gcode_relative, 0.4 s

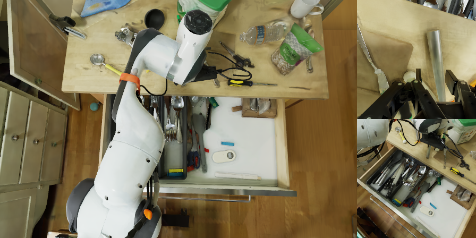R 781 -187 278, 10 11 -99, -27 96 8, 44. Camera 412 -212 1127, 19 2 -98, 10 -100 0

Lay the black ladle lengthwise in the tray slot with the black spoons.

G91 G1 X1.9 Y12.7 Z-0.6 A-1.2 B0.4 C4.9 S44.0
